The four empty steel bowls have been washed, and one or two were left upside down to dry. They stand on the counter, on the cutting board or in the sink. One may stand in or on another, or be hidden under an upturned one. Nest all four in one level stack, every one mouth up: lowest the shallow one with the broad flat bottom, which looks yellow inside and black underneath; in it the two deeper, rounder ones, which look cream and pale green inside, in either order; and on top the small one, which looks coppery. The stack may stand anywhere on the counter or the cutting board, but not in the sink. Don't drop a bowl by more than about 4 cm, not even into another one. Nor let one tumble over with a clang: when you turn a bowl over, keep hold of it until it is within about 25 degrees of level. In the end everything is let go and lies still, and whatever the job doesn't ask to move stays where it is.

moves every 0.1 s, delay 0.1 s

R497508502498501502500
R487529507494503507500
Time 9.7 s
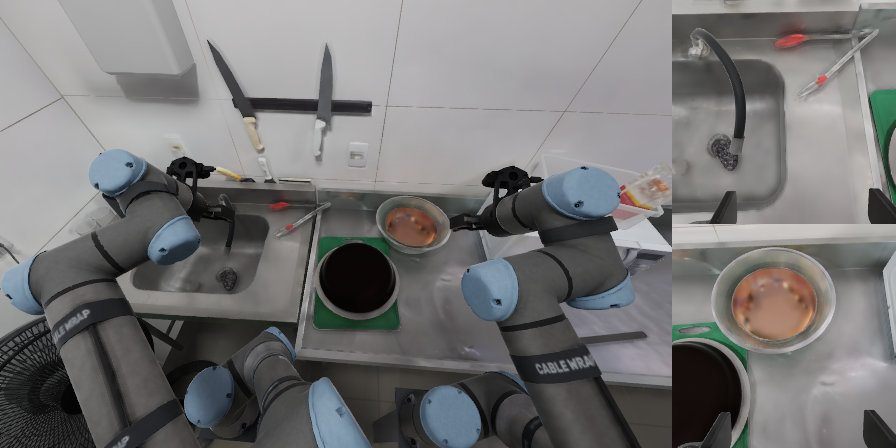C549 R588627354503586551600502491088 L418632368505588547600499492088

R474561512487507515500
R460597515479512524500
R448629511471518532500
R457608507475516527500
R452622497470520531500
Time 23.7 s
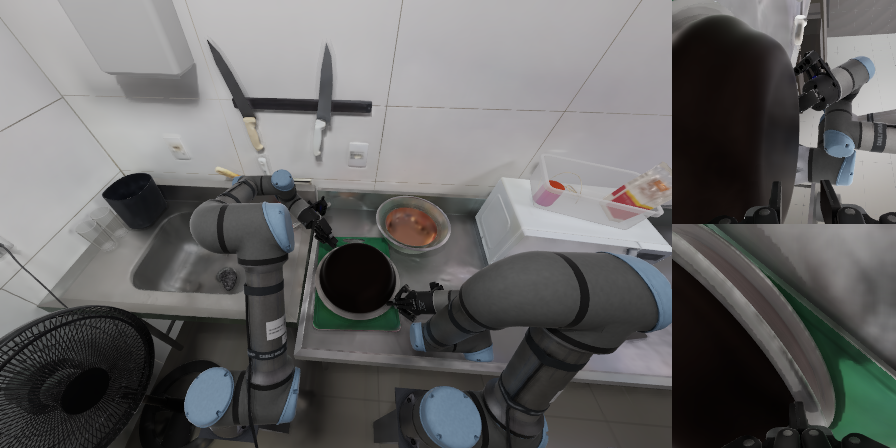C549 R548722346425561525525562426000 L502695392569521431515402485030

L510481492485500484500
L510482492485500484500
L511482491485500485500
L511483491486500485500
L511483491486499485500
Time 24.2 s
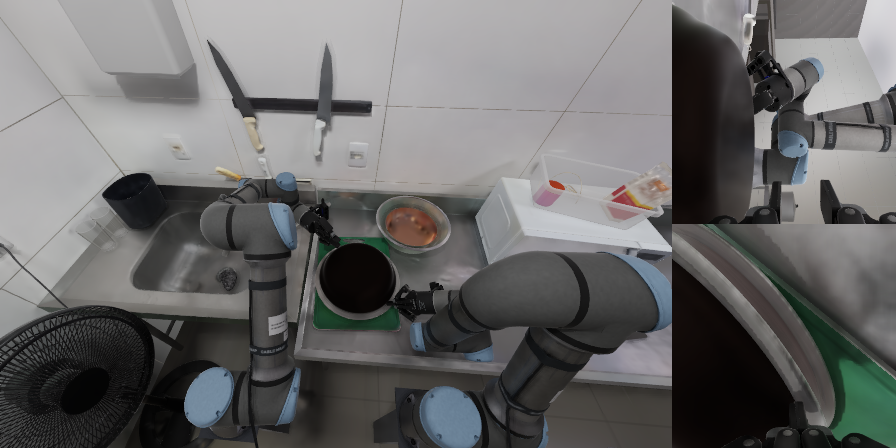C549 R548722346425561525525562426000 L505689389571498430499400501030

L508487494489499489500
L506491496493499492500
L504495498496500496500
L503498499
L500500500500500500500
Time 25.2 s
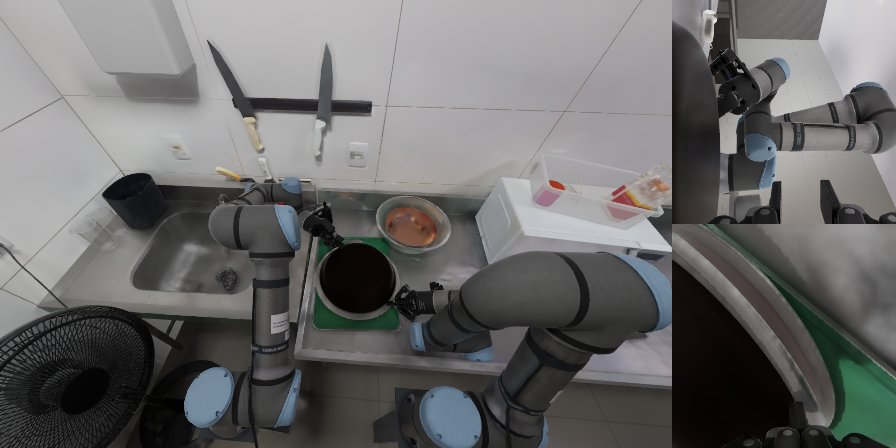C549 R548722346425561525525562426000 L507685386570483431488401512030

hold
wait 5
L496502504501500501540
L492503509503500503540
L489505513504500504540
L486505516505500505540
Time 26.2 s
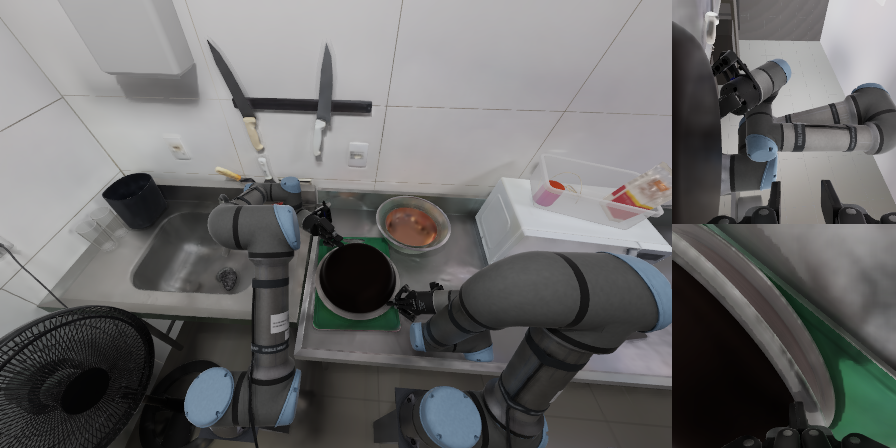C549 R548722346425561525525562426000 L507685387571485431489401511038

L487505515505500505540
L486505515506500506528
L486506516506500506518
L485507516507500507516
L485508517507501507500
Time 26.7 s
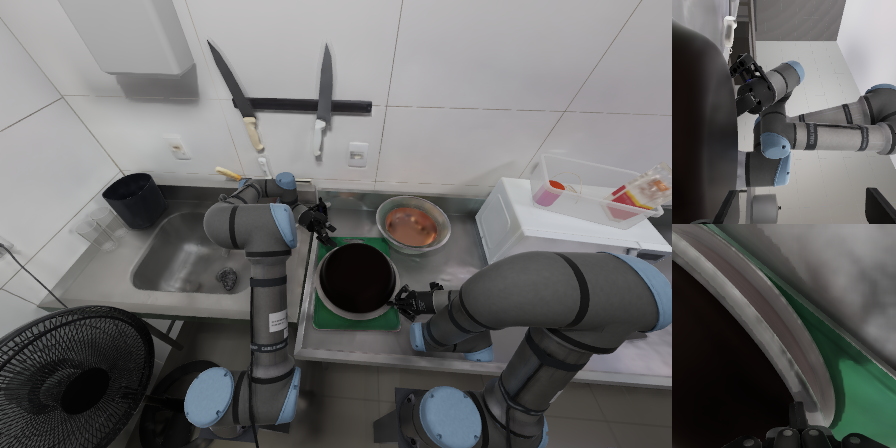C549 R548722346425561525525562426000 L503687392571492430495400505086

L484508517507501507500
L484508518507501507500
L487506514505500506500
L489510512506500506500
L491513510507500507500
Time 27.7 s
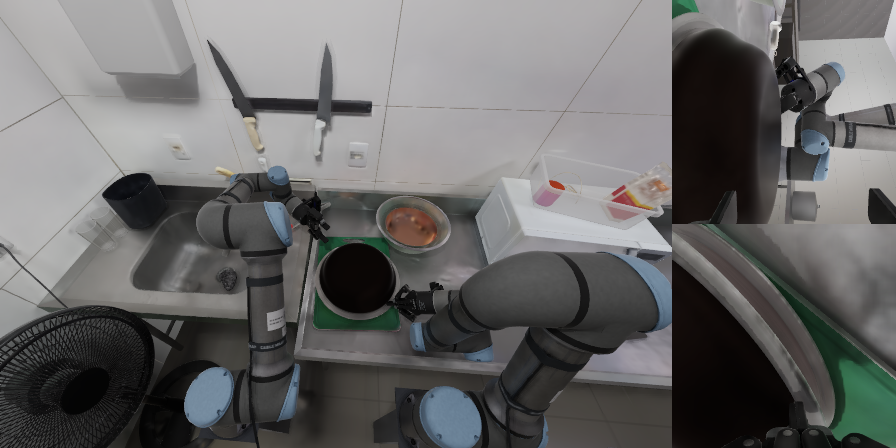C549 R548722346425561525525562426000 L496694400571512431508401492088

L498521501506500507500
L499521501506500507500
L499521500506500506500
L500520500506500506500
L500519499505501505500
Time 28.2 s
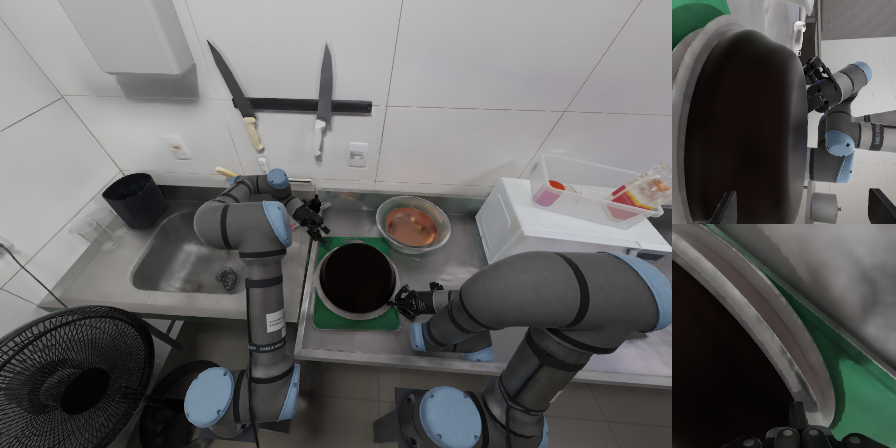C549 R548722346425561525525562426000 L495700400570521432515402485088

L500518499505501505500
L501515499504501504500
L501514499503500503500
L501512499502500503500
L501511498
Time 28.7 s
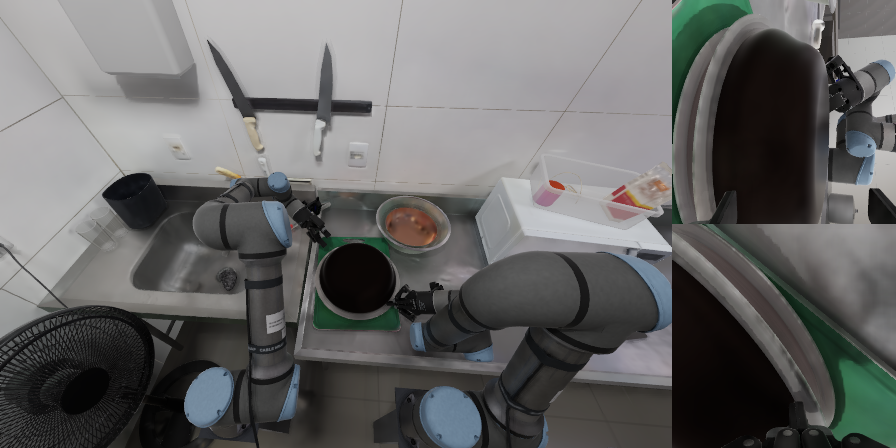C549 R548722346425561525525562426000 L495705400569528433519404481088

L501511498
L501510498501501502500
L501509498
L501509498
L501508498
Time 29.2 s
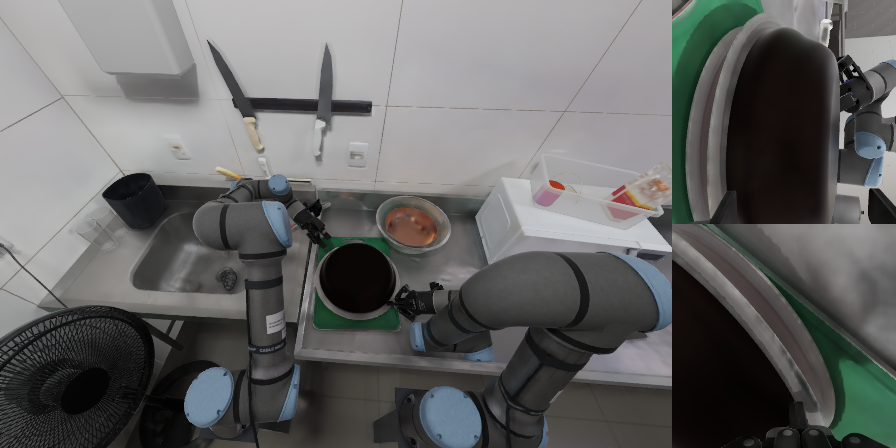C549 R548722346425561525525562426000 L495708400568530433521405479088

L502507498
L502507498
L502507498
L502507498500500500500
L501507498
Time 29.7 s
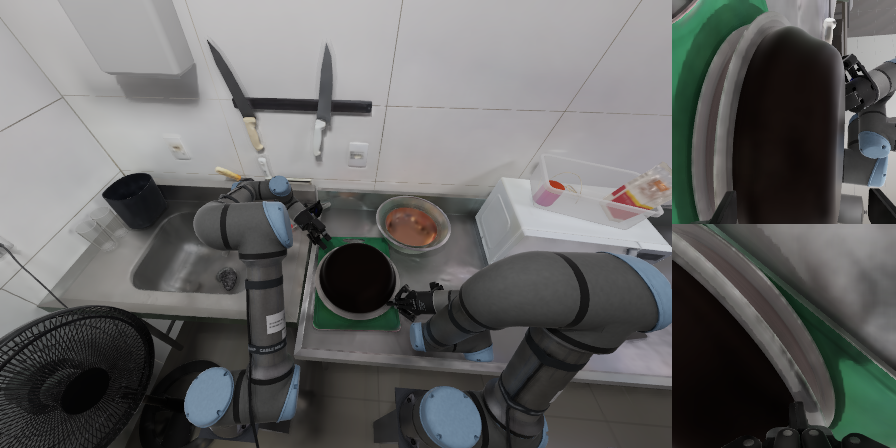C549 R548722346425561525525562426000 L495710400568530433522405479088

L501507498
L501506499
L501506499
L501506499
L502506499
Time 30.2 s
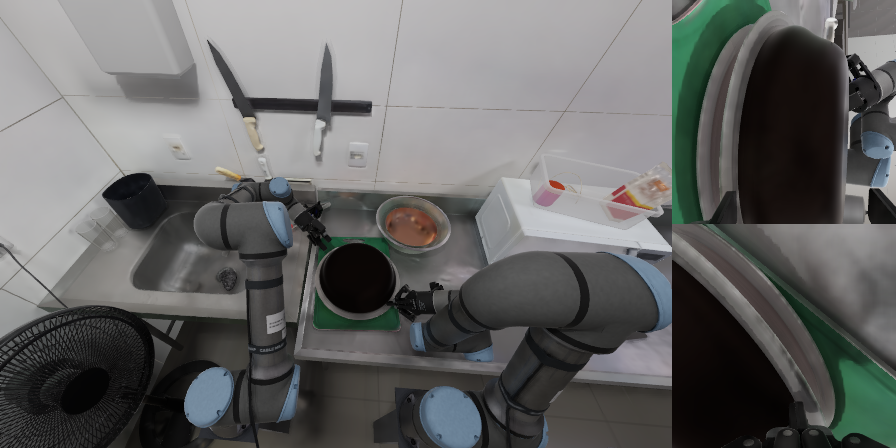C549 R548722346425561525525562426000 L496711400568531433522405478088

L502506498
L502506498
L502506498
L501506498
L501505499
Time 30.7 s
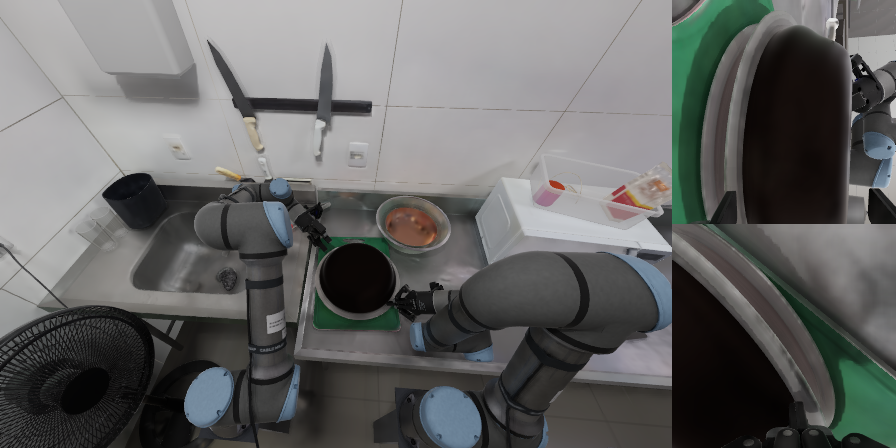C549 R548722346425561525525562426000 L496712400568531433522405478088

L501504499
L501503499
L501502499
L501502499
L501502499
L501502499
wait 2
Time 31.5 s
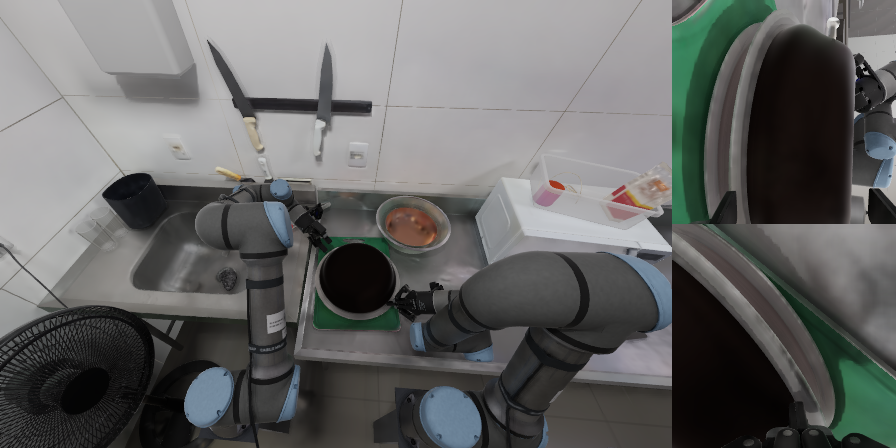C549 R548722346425561525525562426000 L496713399568530433522405479088

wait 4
L500501500
L501502499
L501502499
L502503499
L502503498
L502503498
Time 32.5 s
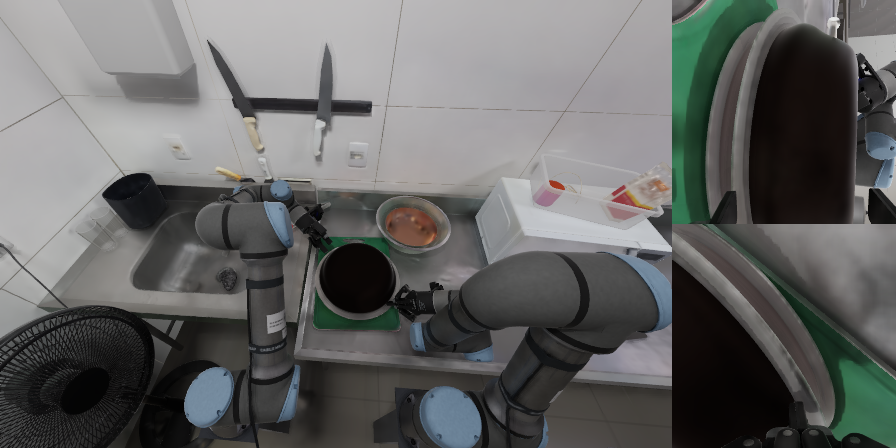C549 R548722346425561525525562426000 L496714399568530433522405479088

L502503498
L502503498
L502503498
L502504498
L502504498
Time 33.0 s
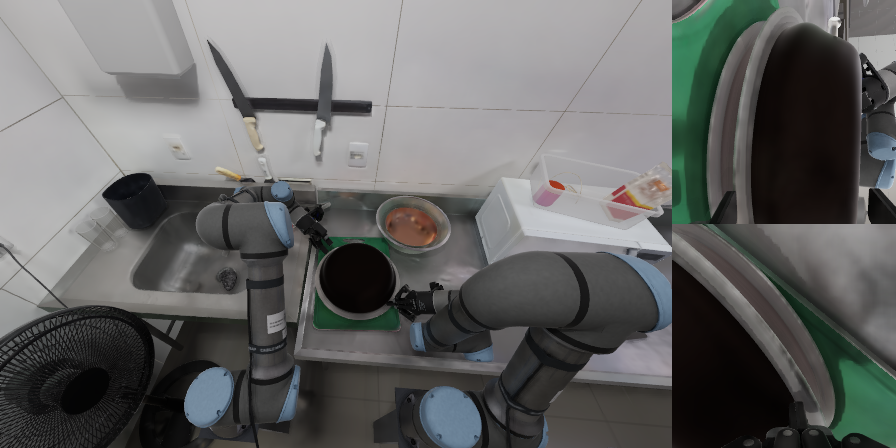C549 R548722346425561525525562426000 L497715398568530433522405479088

L502503498
L502503498
L502503498
L502503498
L502503498
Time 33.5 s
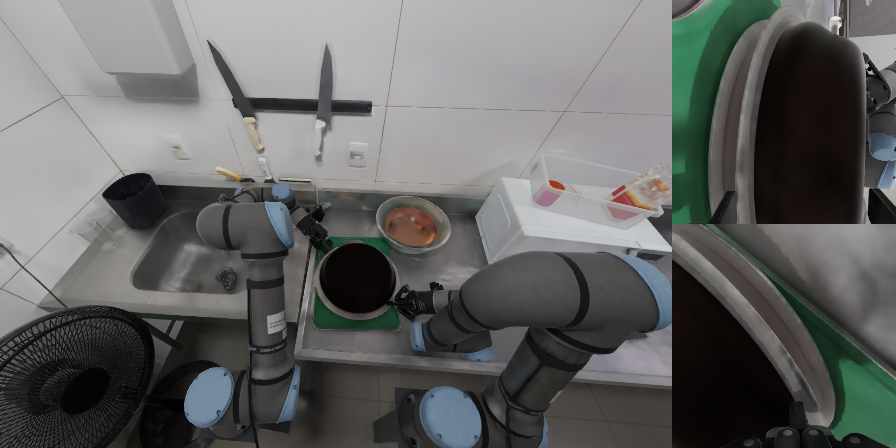C549 R548722346425561525525562426000 L497716398568530433522405479088

L502503498
L502503498
L502502498
L502502498
L502502498
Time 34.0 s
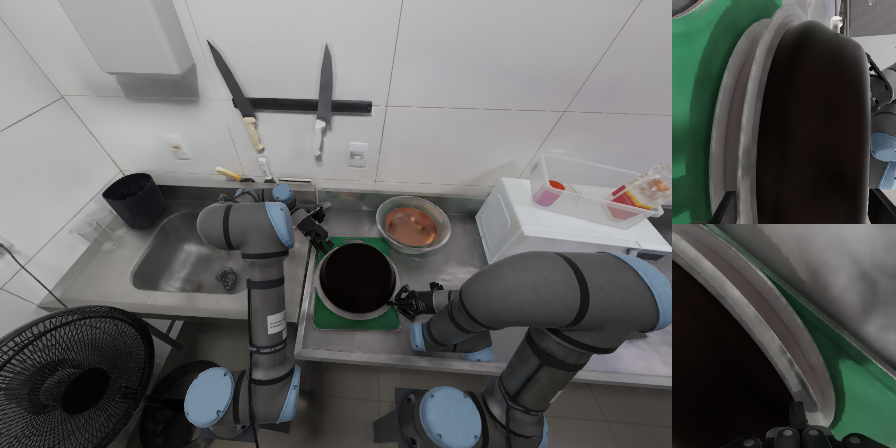C549 R548722346425561525525562426000 L498716397568530433522405479088

L503502498
L503502497
L503502497
L503501497
L503500498
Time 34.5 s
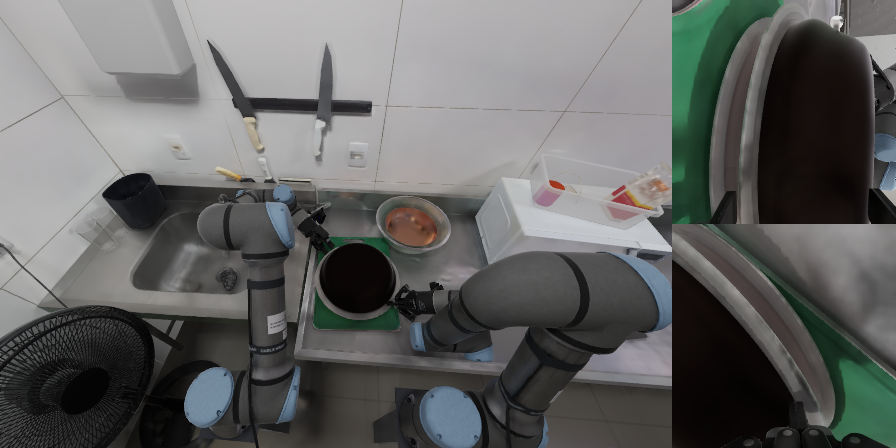C549 R548722346425561525525562426000 L499717397568530433522405479088

L503500498
L503499498
L503499497
L502499498
L502499498
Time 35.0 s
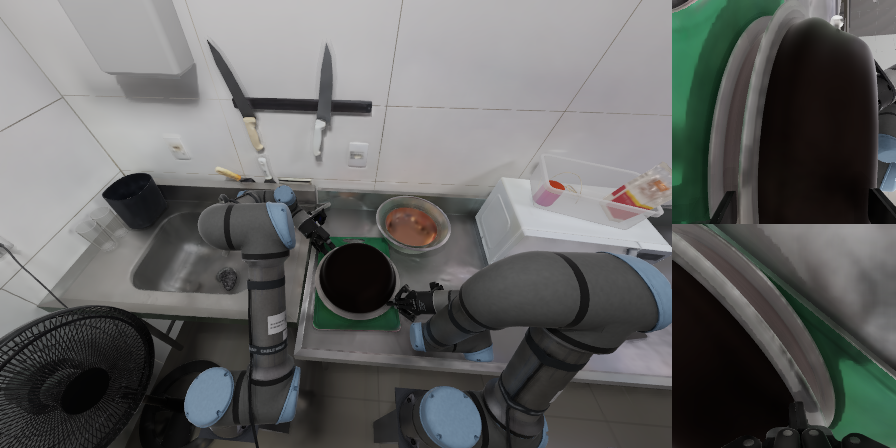C549 R548722346425561525525562426000 L500718396568530433522405479088

L502499498
L502498498
L502498498
L502498498
L502498498
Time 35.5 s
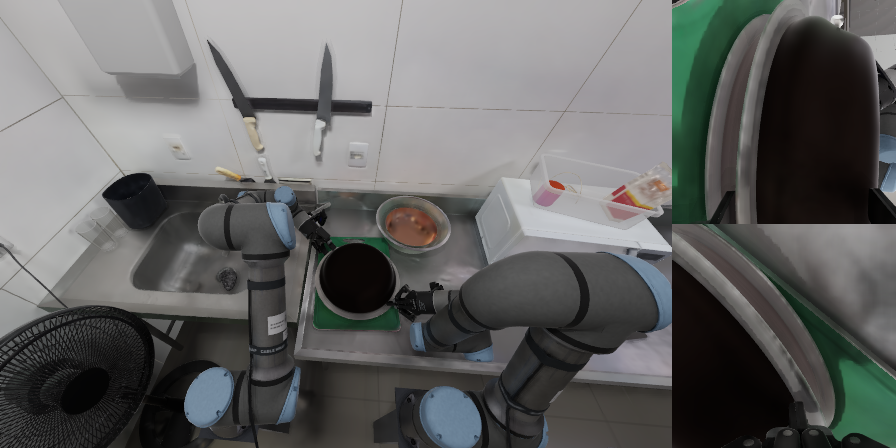C549 R548722346425561525525562426000 L500718395568530433522405479088

L502498498
L503498498
L503498498
L503498499
L502498499
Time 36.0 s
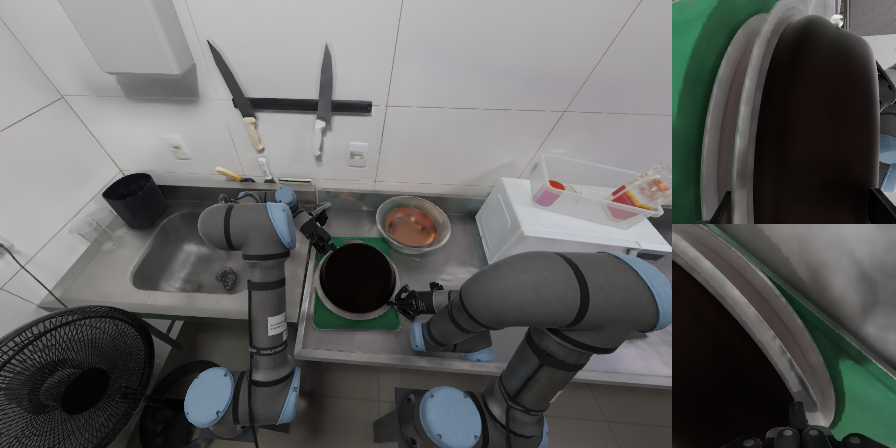C549 R548722346425561525525562426000 L501718394568530433522405479088

L502499499
L502499498
L502499498
L502498498
L502498498
L502498498
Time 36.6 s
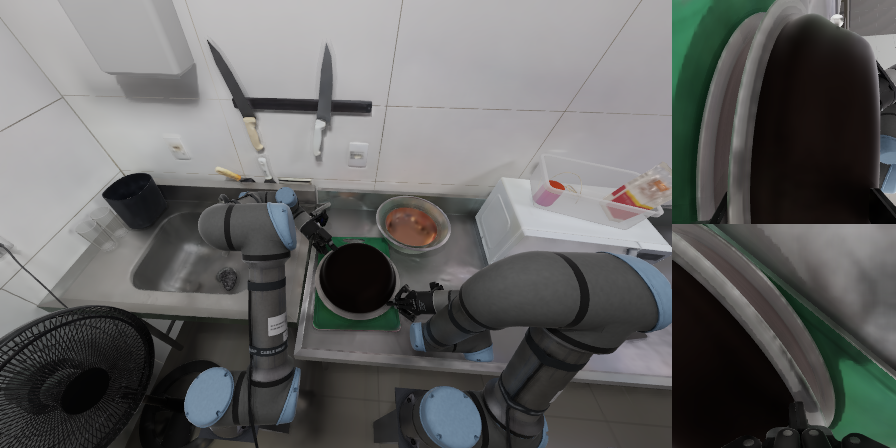C549 R548722346425561525525562426000 L502718394568530433522405479088

L502499498
L502499499
L500500500
hold
L499500501
L498500501
L498499502
L498499502
L498500502
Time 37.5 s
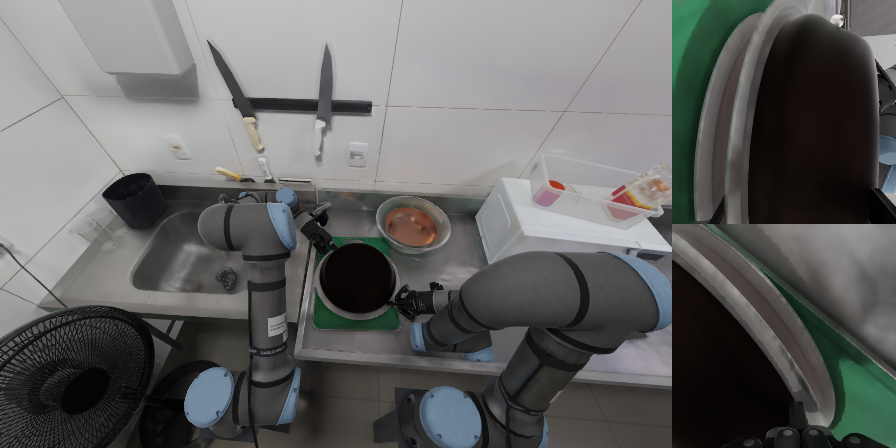C549 R548722346425561525525562426000 L502718394568530433522405479088

L498500501
L498500501
hold
hold
hold
hold
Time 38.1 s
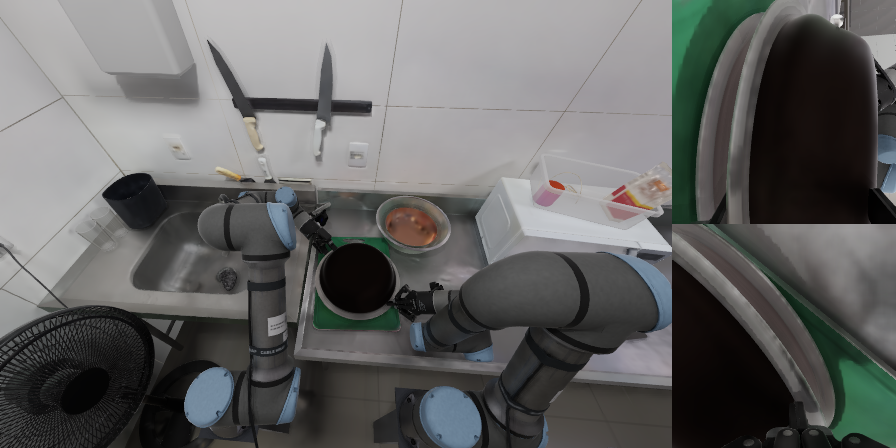C549 R548722346425561525525562426000 L501717394568530433522405479088

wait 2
L500498500
L500496500501500501500
L501493500
L501491500
L501488499499500499500
L501487499497500497500
L502485498495500495500
L502484499494500493500
L503483498492500492500
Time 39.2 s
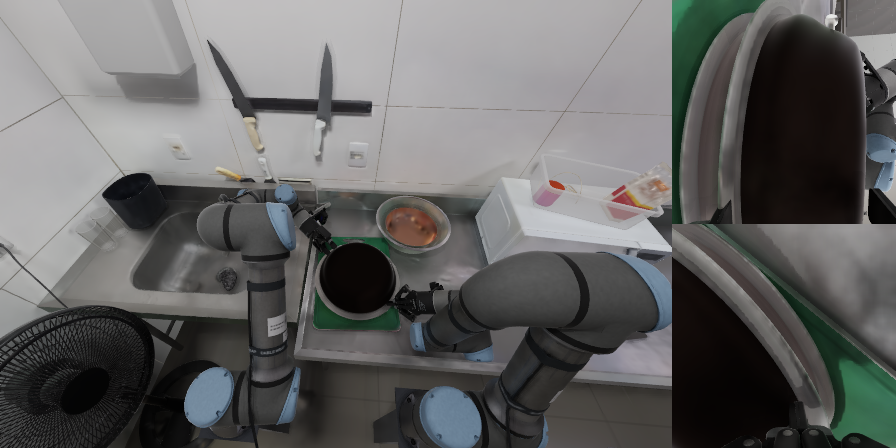C549 R548722346425561525525562426000 L501714394568528433520404480088

L503481498492500491500
L505478496491500491500
L506476495491500491500
L507473494491499491500
L508470493491499491500
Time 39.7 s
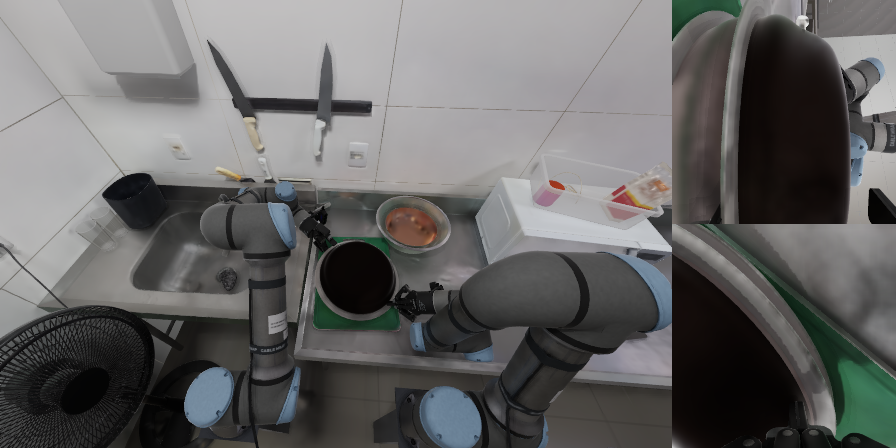C549 R548722346425561525525562425000 L502708393570516431512401488088

L509468492492499492500
L510466491493500493500
L510468492494500493500
L510470492494500494500
L508478494496500495500
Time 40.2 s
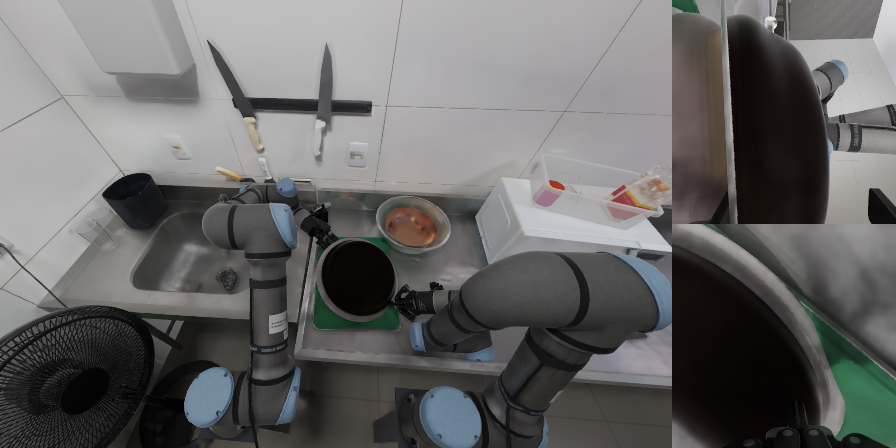C549 R548722346425561525525562426000 L504699391571505430503400497088

L505485496497500497500
L503491498
L502495499
L502497499
L502499499
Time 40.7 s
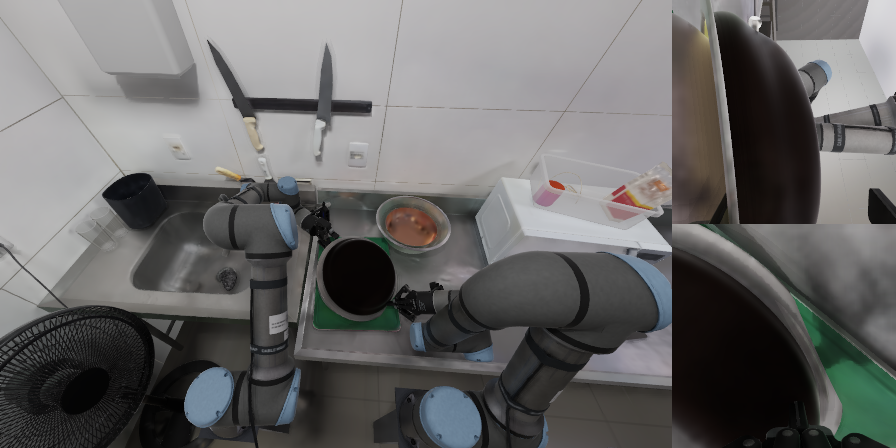C549 R548722346425561525525562426000 L505695390572500430500400500088

hold
hold
hold
hold
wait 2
L500497500499500499460
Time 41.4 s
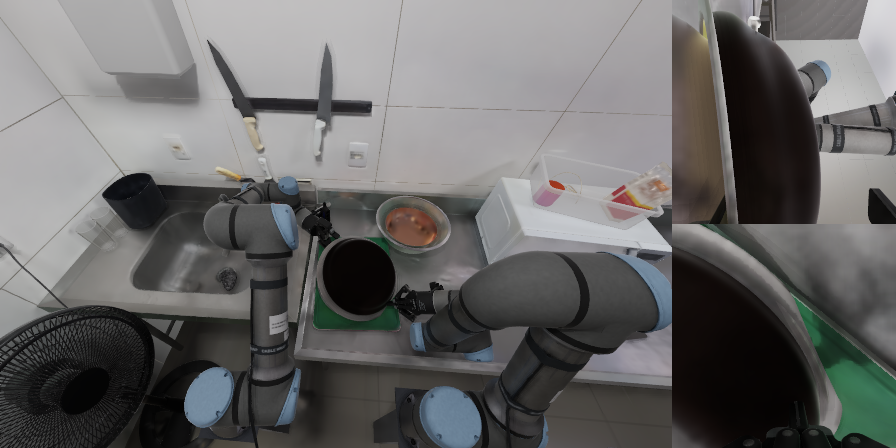C549 R548722346425561525525562426000 L506695389571500430500400500088

L501495499498500498460
R503496497 L501493498497500497460
R506492494 L502492498497500497490
R507490492 L502494498497500497464
R509487490 L502495499497500497479
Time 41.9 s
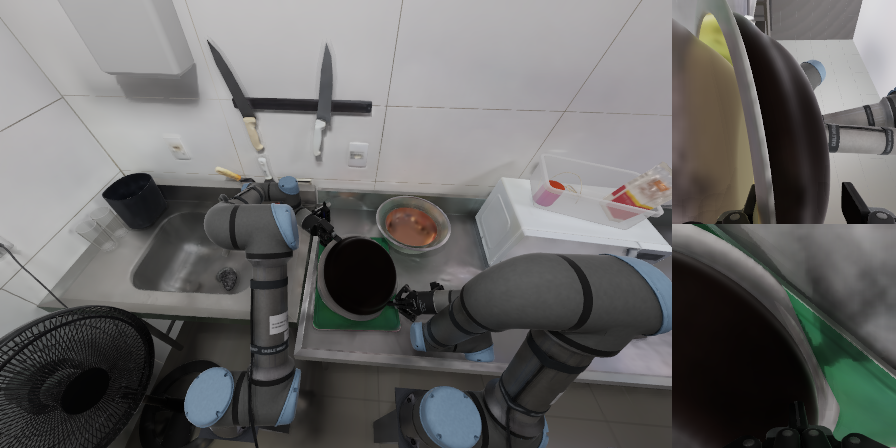C549 R549721345425561525525562426000 L506693389571498430498400502053

R510485490499499499500 L502495499498500497489
R511483489498498498500 L502496499498500498489
R511482489497498497500 L501496499498500498500
R512481489497498497500 L501496499498500498500
R511482489497498497500 L501496500498500498500
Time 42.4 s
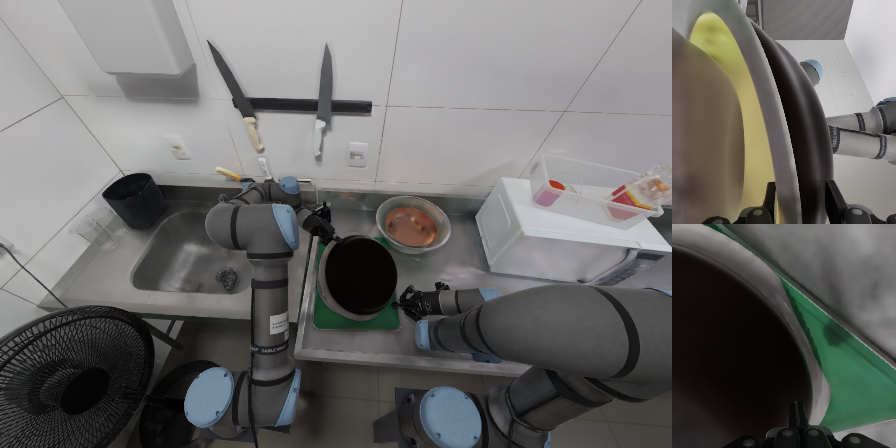C549 R552717342425562523527560425000 L507691388571494430496400504037

R511481490497497496500 L501496500498500498500
R511481490496497496500 L501497500498500498500
R511480490496496495500 L501497500
R511480490495496495500 L501497500498500498500
R511479490495496495500 L501497500
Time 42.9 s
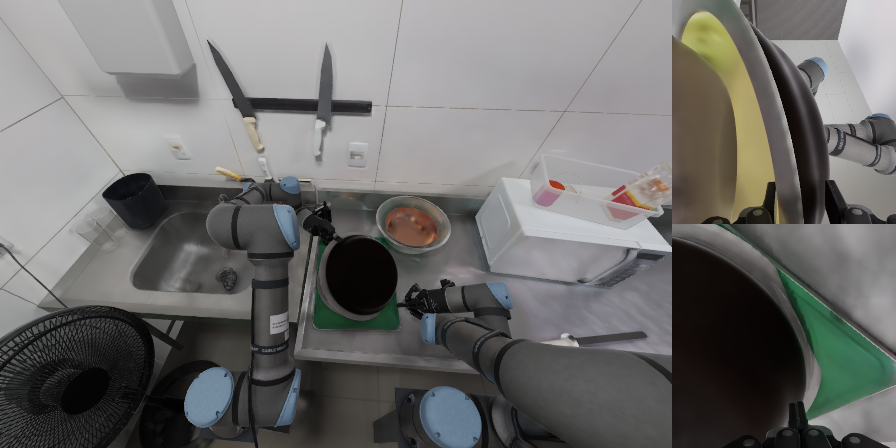C549 R555711339427566519531556424000 L507690388571492430494400506037

R511479490495496495500 L501497500498500498500
R511479489495496495500 L501497500
R509482491496497496500 L501498500
R509482490496497496500 L501498500498500498500
R510482490496497496500 L501498499
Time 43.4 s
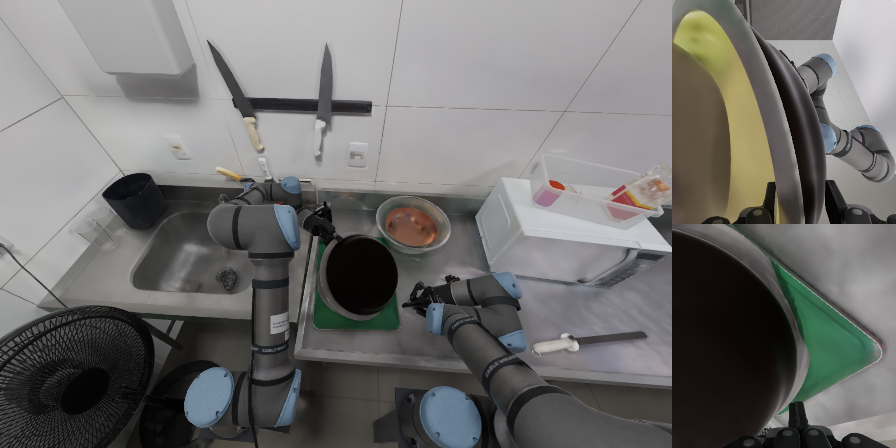C549 R558705337430570512537551422000 L508689388571489430492401507037

R511481490496496495500 L501498499
R511481489496496495500 L501498499498500498500
R512480489496496495500 L501498500
R512480489496496495500 L501498500
R512480489495496495500 L501497500498500499500
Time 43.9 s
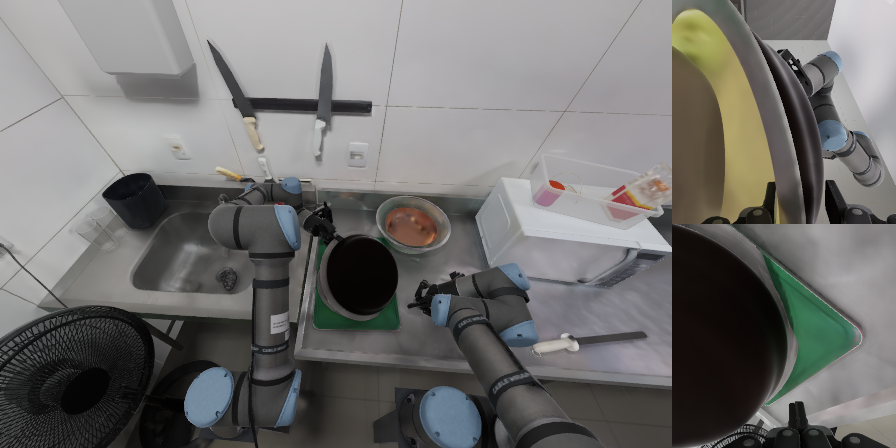C549 R561700334433574506542546422000 L508688387571487431490401509037

R510483490496497496500 L501498500
R511483490496497496500 L501498500498500499500
R511483490496497496500
R512483489496496495500 L500498500
R512482489496496495500 L500499500498500498500
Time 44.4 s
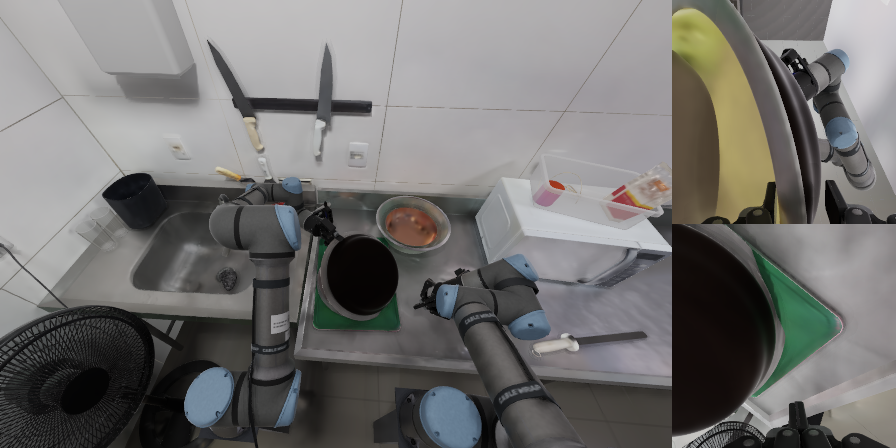C549 R564694331436577501547540421000 L508687387571485431490401510037

R512482489496496495500 L500498500
R511483489496496495500
R511484490496497496500 L500499500
R510486490496497496500 L500499500
R509487492497497497500
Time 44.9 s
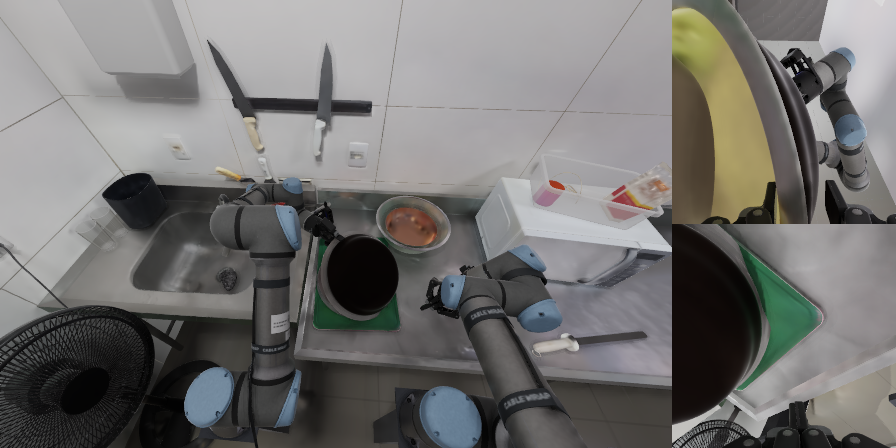C549 R567689327440579495552534422000 L508686387571484431488401511037

R508489492497498497500
R507490493497498497500
R507491494497498497500
R506491494498498497500
R506492495498498497500
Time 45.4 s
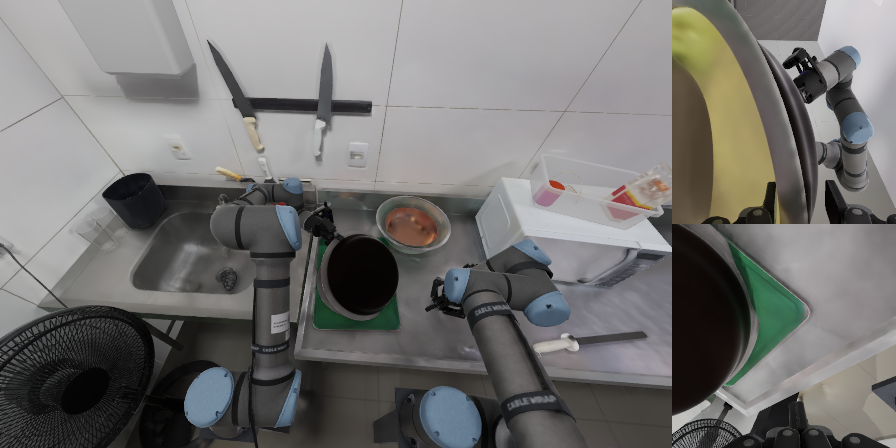C549 R570686325442581491555530422000 L508686387570483431488401512037

R505493495498498497500
R505493496498498498500
R504494496498498498500
R504495496
R503495497
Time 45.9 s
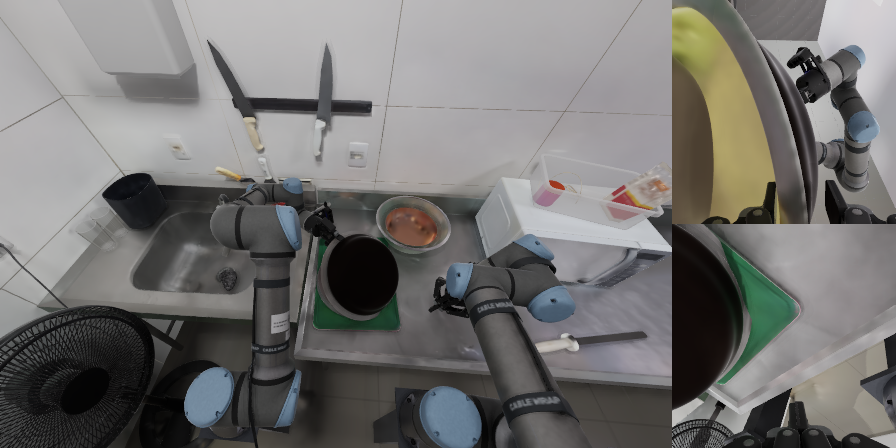C549 R571684324444582488557527422000 L508686387570483431488401512037

R503496497499499499500
R503496497
R503496497499499498500
R503496498
R503497498
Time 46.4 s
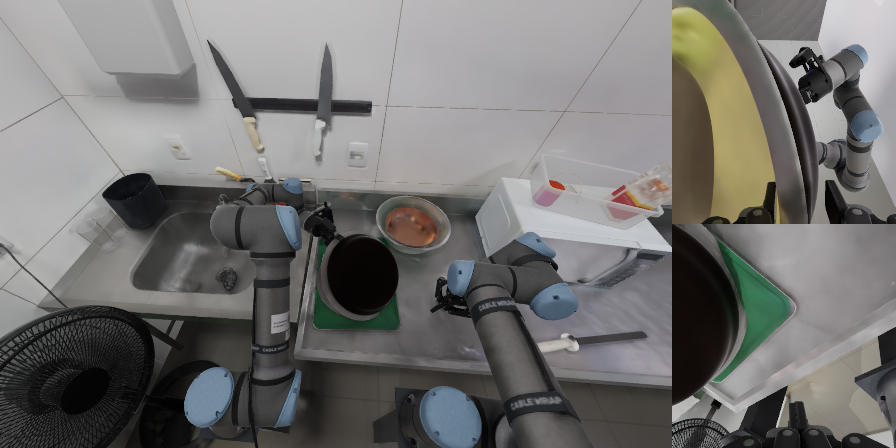C549 R572683323445583486558525422000 L508686387570483431488401512037

R502497498499499499500
R502497498
R502497498499499499500
R502497498
R503497497499499499500
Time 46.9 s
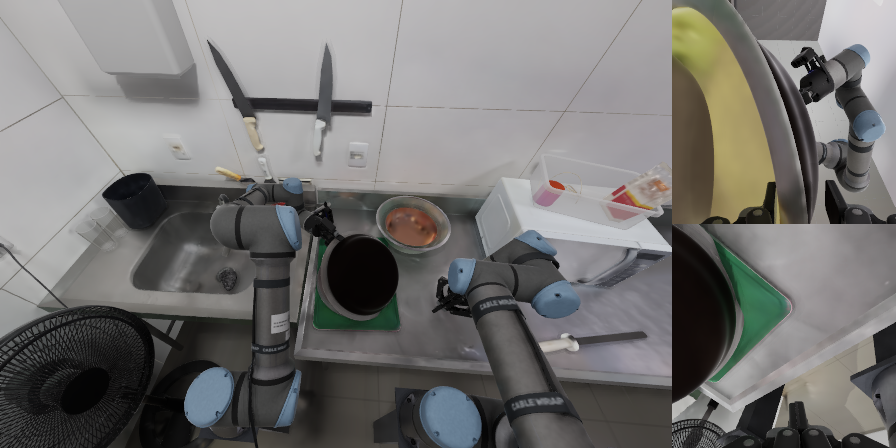C549 R573682322446583485559524423000 L508686387570483431488401512037

R502497498
R502497498
R501498499
hold
hold
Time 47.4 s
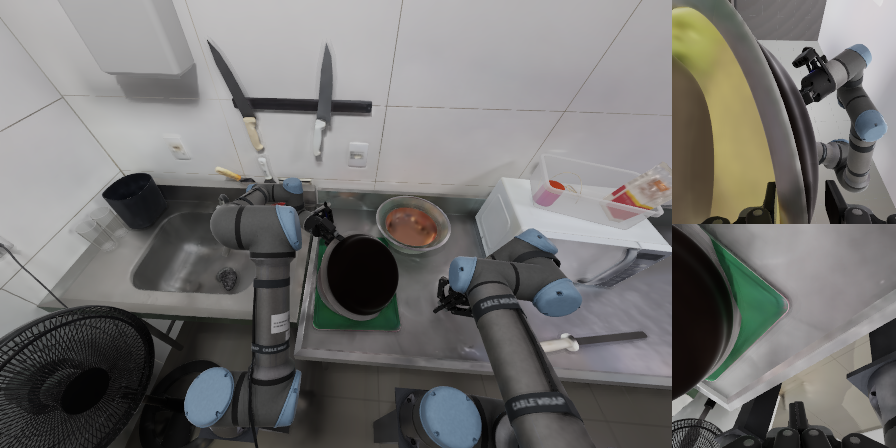C549 R573681322447583484559523423000 L508686387570483431488401512037

hold
hold
R501499500 L504496497500500500464
R502498501 L507492494500500500464
R502498501501500499500 L510488491500500500464
R502498501 L509490491
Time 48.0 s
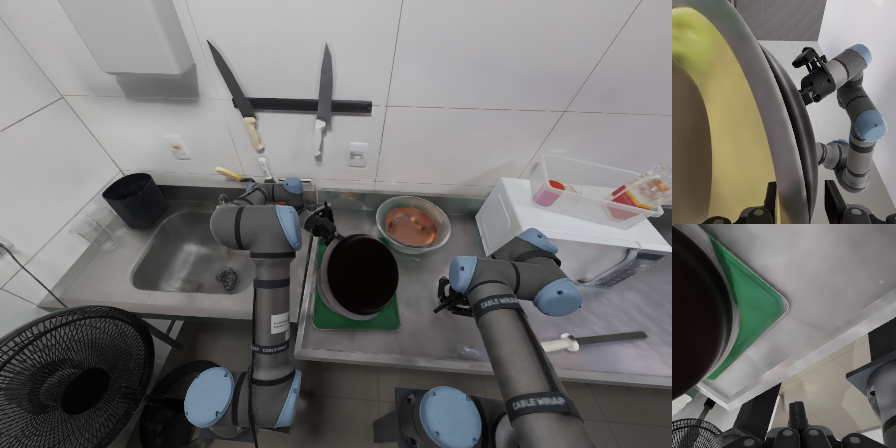C549 R573681322447583484559523423000 L509685386570483431488401512029

R503497502 L510488490500500500478
R503495503502501499500 L511488490500500500479
R504494505 L512486489500500500479
R505493505503501499500 L512485488
R508488508505502498500 L516481485
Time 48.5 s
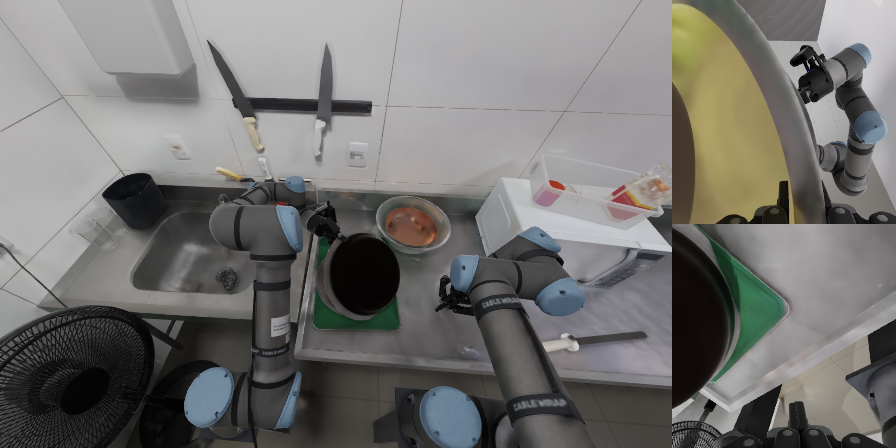C549 R574680323448584485560523423000 L512681384571483431488401512020

R511484510507503498500 L519477481
R515478513509503497500 L523474477
R518473515510504497500 L526473475500500500482
R518473514510504496500 L524476477500500500483
R517474512509504497500 L521481479500500500484
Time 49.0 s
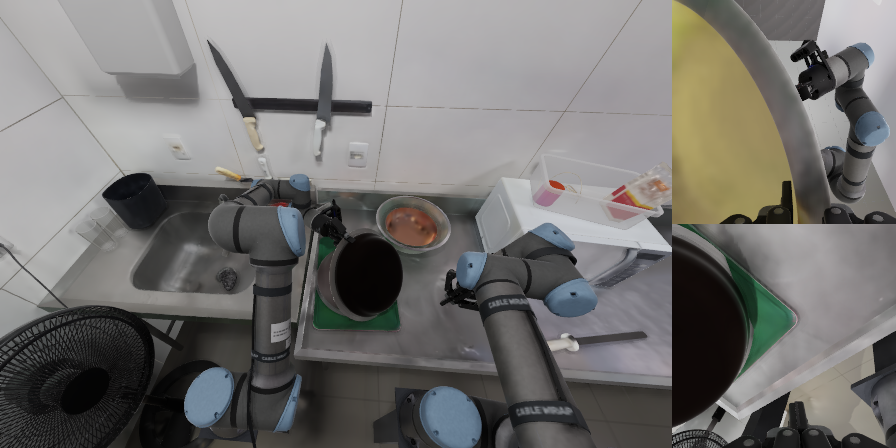C549 R578675326450586493558528423000 L518674378571483431488401512016

R516476510509504497500 L518484482500500500485
R515478509508503497500 L516487484500500500486
R512482508507503497500 L513490487
R512482507506502497500 L513491488
R512482506506502497500 L512492488
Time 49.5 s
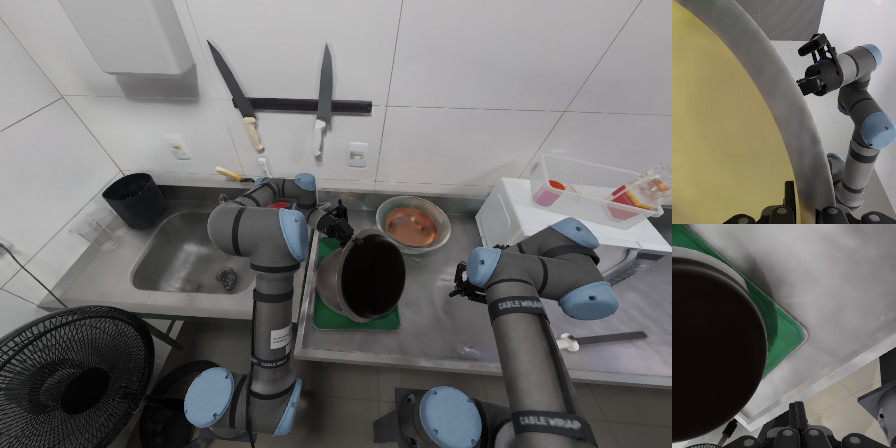C549 R582667329453588502556532424000 L523669373571483431488401512013

R512481506506503497500 L513492488
R512481506507503497500 L513492488
R513480506507503497500 L513492488
R510484505505502498500 L510494490
R510484505505502498500 L510495490
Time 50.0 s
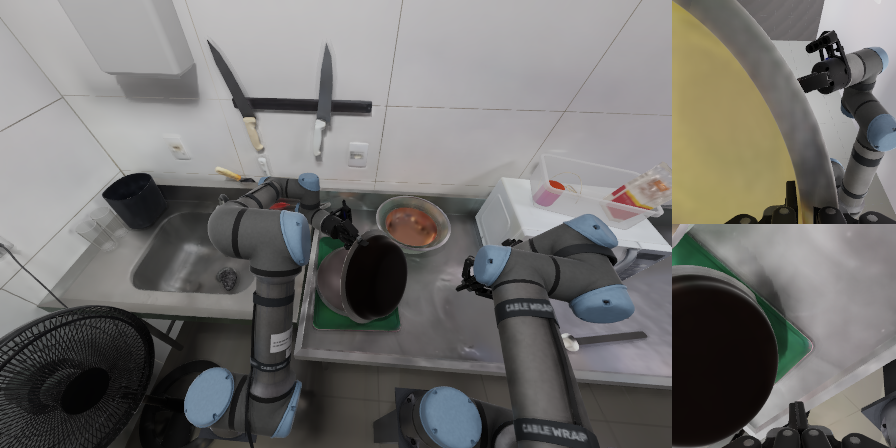C549 R586662330456589509555535425000 L527667369571483431488401512011

R510483504505502498500 L510495490
R511482504506503498500 L511495490
R512481504506503497500 L512495489
R513480504507503497500 L512494489
R512481504506503497500 L511495489
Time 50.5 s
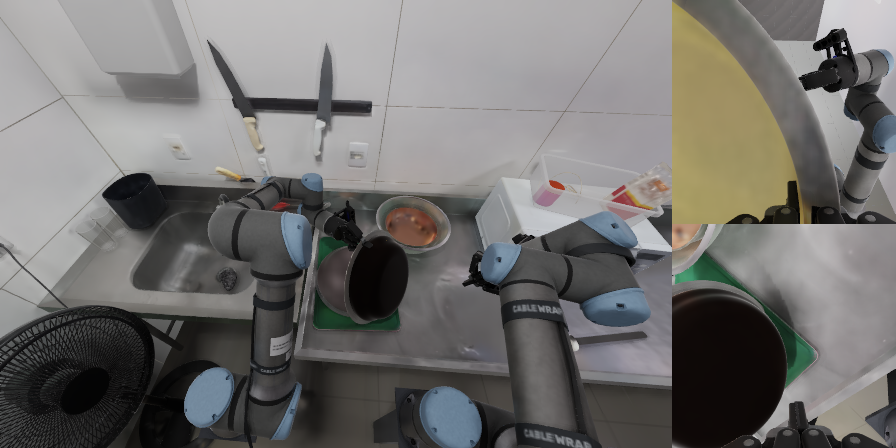C549 R589657332458589515554538425000 L530665366571483431488401512009

R512481503506502497500 L511495489
R512480503506503497500 L511496489
R512480502506503497500 L511496489
R512479502506503497500 L512496489
R512478502506503497500 L512496489
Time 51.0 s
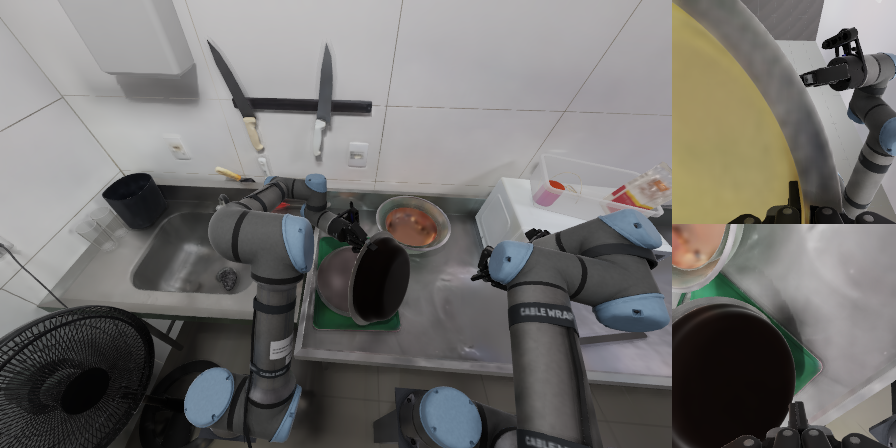C549 R593651332461590522554541426000 L533663363571483431488401512007

R512478502506503497500 L512496488
R510483501505502497500 L509498491
R516472500508504495500 L510480490
R522460499511505493500 L510462490
R528447497514507491500 L512440488
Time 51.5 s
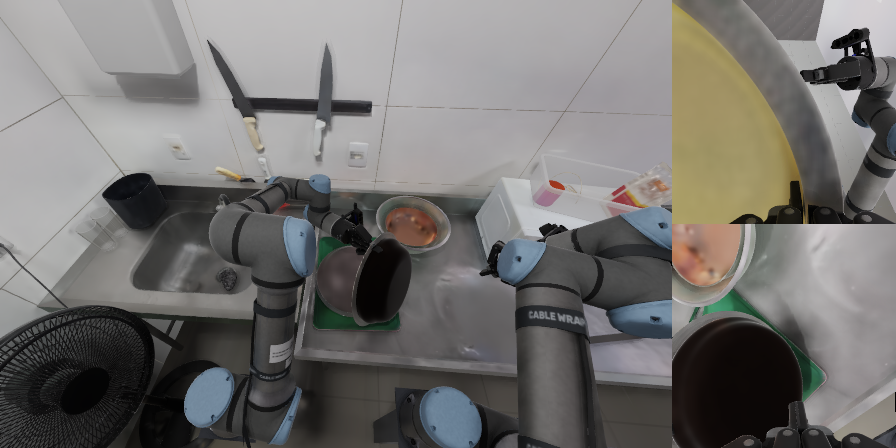C549 R596644333465589529553544427000 L536661360571483431488401512005

R532437495516508490500 L514423486
R533432491517509489500 L513419487505500505495
R533429488517509488500 L512419488510500510495
R526440487514508490500 L509437491511500511495
R520451488512506491500 L506455494511500511495
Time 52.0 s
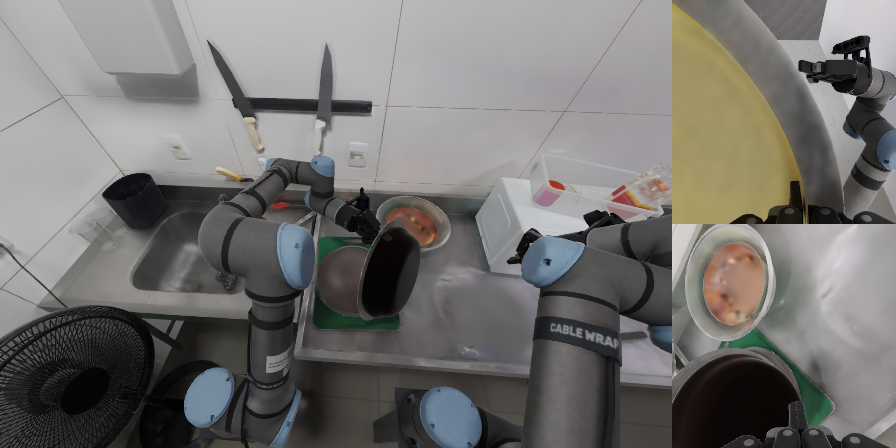C549 R606626331477586545552550431000 L539640357571488431491401509005

R515462490509505493500 L504471496510500510495
R512470491507504494500 L503482497509500509495
R510474492506504495500 L502487498509500509495
R509476493505503496500 L502490499508500508495
R507481494504503497500 L502492499507500507495
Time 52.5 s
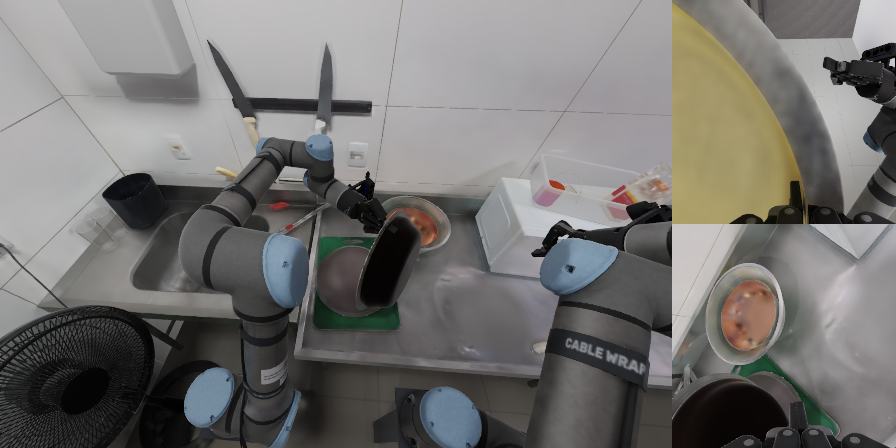C549 R610614328487583554552552433000 L541631355572502430502400498005

R507481494504503497500 L502494499507500506495
R506481494504503497500 L503496499507501507495
R507480493505503496500 L503497498507501507495
R507479492505503496500 L503497498508501508495
R507478492505503496500 L504497497508500508495
